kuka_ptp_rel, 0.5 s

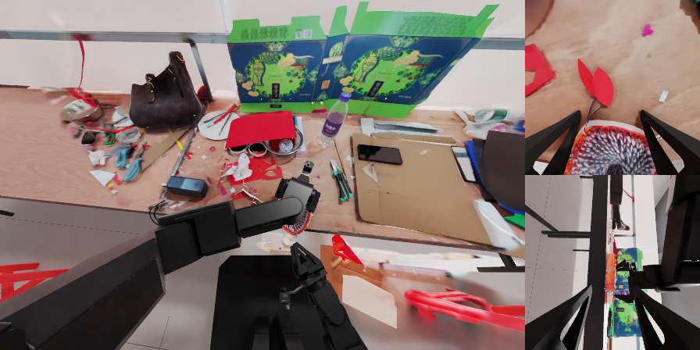R joints 37 0 11 -81 99 -46 -12, 278 -60 16, 89 45 1, -1 0 100, 61. L joints 28 -3 -77 88 26 50 -72, 447 -82 15, 31 -15 -94, -43 -90 0, 84. Torso joints 38. Base. Camera 216 28 566, 50 2 -86, 0 -100 -2

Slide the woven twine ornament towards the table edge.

R: GRIP(60.0)
L: PTP_REL {A1 -0.16, A2 -1.81, A3 -2.10, A4 3.29, A5 -0.48, A6 2.78, A7 -0.60}
L: GRIP(84.6)
